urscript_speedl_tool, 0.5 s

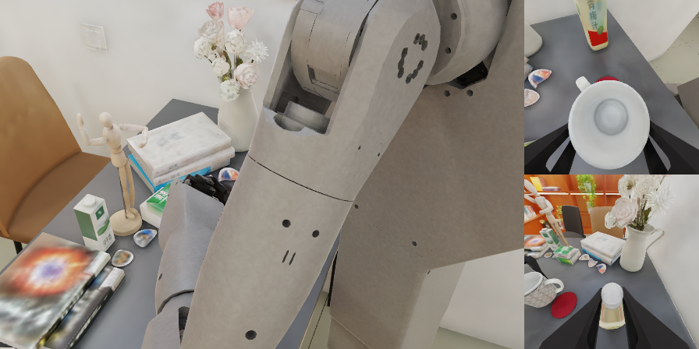R 133 699 1029, -86 38 34, 37 0 93, 30. L -20 813 819, 51 71 48, 69 -2 -72, 77. Camera 906, 0 65 76, 100 0 0

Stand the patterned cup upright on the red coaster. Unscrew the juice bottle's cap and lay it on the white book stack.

speedl(in_tool([0.000, 0.000, 0.000, 0.00, 0.00, 0.00]), a=5) # right
rq_move(255) # right
speedl(in_tool([0.054, -0.004, 0.084, -0.45, -0.01, 0.45]), a=5) # left
rq_move(153) # left
